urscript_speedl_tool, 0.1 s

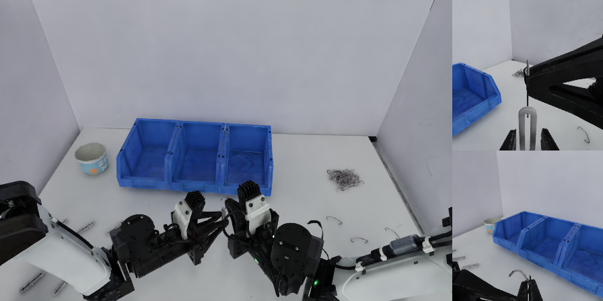R 17 487 398, -54 2 84, 84 -1 54, 3. L -6 535 398, 83 2 55, 55 0 -83, 24. Camera 706, 1 65 76, 100 -2 0

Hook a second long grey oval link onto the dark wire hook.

speedl(in_tool([0.000, 0.000, 0.000, 0.00, 0.00, 0.00]), a=5) # right
rq_move(251) # right
speedl(in_tool([-0.019, -0.022, -0.090, 0.04, -0.09, 0.01]), a=5) # left
rq_move(185) # left
